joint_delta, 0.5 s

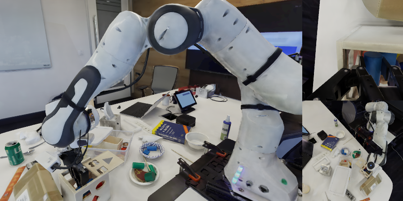R joints 47 52 -6 -97 18 134 111, 429 415 105, -26 -4 -97, 96 12 -26, 29. Camera -97 557 635, 69 -65 -33, -68 -74 3

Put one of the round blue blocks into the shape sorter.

R499509500510505503492471
